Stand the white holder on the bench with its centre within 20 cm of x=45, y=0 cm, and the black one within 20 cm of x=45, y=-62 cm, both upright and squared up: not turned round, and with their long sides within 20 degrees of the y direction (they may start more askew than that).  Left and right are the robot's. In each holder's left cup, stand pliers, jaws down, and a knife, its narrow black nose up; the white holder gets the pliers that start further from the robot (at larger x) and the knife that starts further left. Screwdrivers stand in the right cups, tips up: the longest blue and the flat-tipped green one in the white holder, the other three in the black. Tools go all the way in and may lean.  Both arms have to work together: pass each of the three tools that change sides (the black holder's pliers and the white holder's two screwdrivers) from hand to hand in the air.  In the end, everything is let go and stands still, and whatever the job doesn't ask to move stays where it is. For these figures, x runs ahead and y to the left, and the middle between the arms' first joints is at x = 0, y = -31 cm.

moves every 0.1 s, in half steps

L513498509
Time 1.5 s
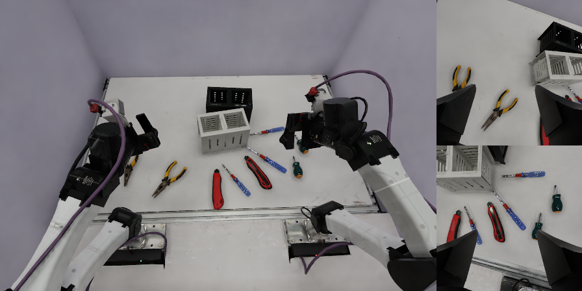C558 R562655355472565571596514524090 L443648352499537593595473512090

L527496517
L548498533496498502491
L563490547494496502491
L563482557496492502493
L561470561500488500491
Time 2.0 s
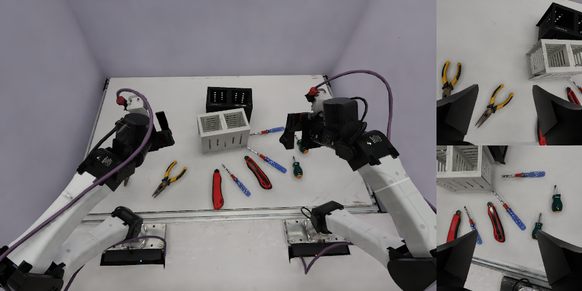C558 R562655355472565571596514524090 L455654357501548588597480510081

L561468561502488498491
L565464560502488498493
L551468551504488496500
L555478551500490498492
L555484549500490498492
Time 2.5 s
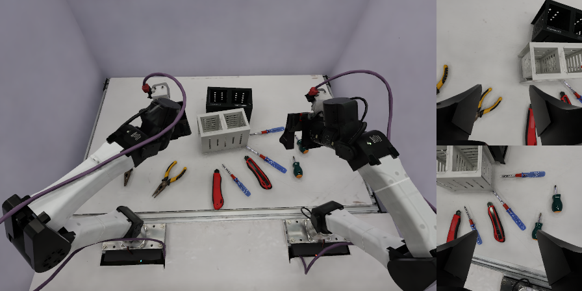C558 R562655355472565571596514524090 L466654365498553585598483513072

L569484556496492500494
L555492545496492502500
L552496541494492502493
L552498541494492504493
L565496548492492504494
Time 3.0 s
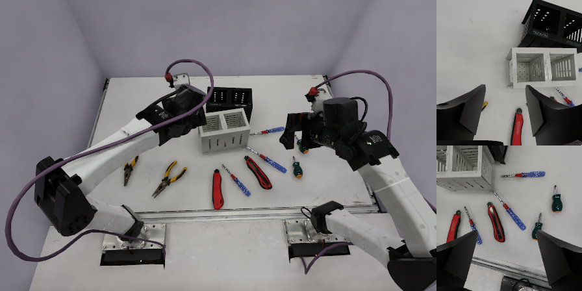C558 R562655355472565571596514524090 L478655374497558581598485515060

L554500539492494504500
L552508537490494507500
L550508535488494507500
L563506545486494507500
L552510535488494509500
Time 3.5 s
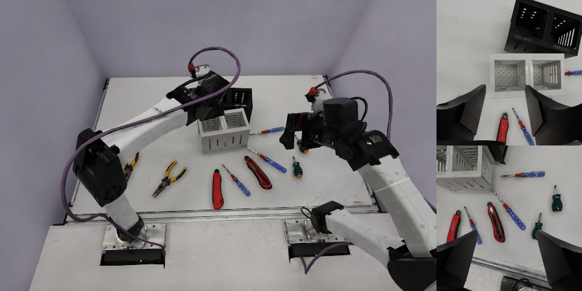C558 R562655355472565571596514524090 L492657383495564577598488517059

L550522529483496511500
L545526524481496511500
L548520527481496511500
L537524518480498509500
L524532503480498509500
